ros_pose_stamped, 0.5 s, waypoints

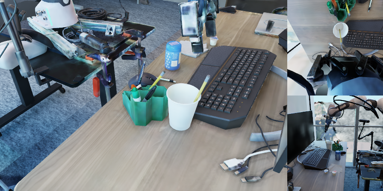R 771 -242 252, 25 2 -97, -7 100 0, 88. Camera 914 -705 476, -43 66 -61, 84 54 0
pose: {position: {x: 0.7709, y: -0.2416, z: 0.2515}, orientation: {x: -0.035, y: 0.991, z: 0.007, w: 0.128}}
gripper: {position: 0.0882}

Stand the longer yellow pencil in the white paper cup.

pose: {position: {x: 0.7693, y: -0.2403, z: 0.2515}, orientation: {x: -0.033, y: 0.991, z: 0.006, w: 0.128}}
gripper: {position: 0.0881}
